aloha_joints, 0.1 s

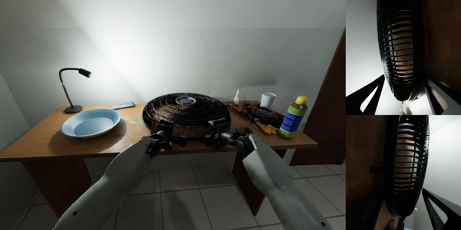R joints -29 -21 20 91 57 7 40, 782 -120 54, 84 45 -31, 27 14 95, 87. L joints 35 29 -37 -95 -51 15 35, 769 81 56, 89 -34 -31, -29 10 -95, 86. Torso joints -520. Camera 147 64 494, 87 1 -49, 1 -100 0
[0.615, 0.508, -0.643, -1.664, -0.886, 0.265, 0.612, 0.95, -0.507, -0.370, 0.346, 1.596, 1.004, 0.114, 0.690, 0.97, -0.520]

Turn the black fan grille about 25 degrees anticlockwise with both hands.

[0.568, 0.560, -0.624, -1.769, -0.883, 0.295, 0.641, 0.97, -0.445, -0.407, 0.311, 1.694, 0.980, 0.106, 0.719, 0.97, -0.520]
